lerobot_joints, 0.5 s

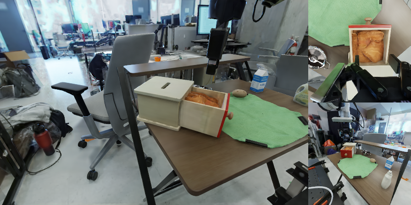R joints 21 20 -5 -119 5 143 -31, 579 170 177, 5 4 -100, -69 73 0, 64. Camera 265 454 281, 84 -31 -46, -36 -93 -2
{"j1.pos": 20.7, "j2.pos": 20.2, "j3.pos": -4.8, "j4.pos": -119.0, "j5.pos": 4.6, "j6.pos": 143.1, "j7.pos": -30.9, "grip.pos": 72}

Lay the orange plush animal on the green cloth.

{"j1.pos": 20.1, "j2.pos": 27.7, "j3.pos": -3.7, "j4.pos": -118.3, "j5.pos": 6.2, "j6.pos": 150.3, "j7.pos": -31.4, "grip.pos": 71}
